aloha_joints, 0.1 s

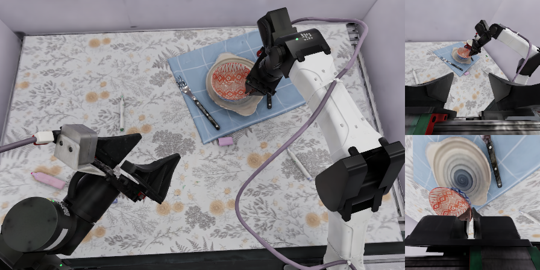R joints 14 134 129 -66 -1 48, 484 -149 105, 31 8 -95, -51 -83 -24, 5. L joints -38 54 49 -1 -1 -24, 273 80 309, 81 -58 -10, -51 -76 40, 93. Camera 146 1 746, 32 -2 -95, -4 -100 0
[-0.657, 0.946, 0.853, -0.011, -0.018, -0.427, 1.00, 0.250, 2.338, 2.245, -1.157, -0.010, 0.840, 0.06]

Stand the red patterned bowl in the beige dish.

[-0.657, 0.946, 0.853, -0.011, -0.018, -0.427, 1.00, 0.187, 2.373, 2.289, -1.107, -0.064, 0.758, 0.00]
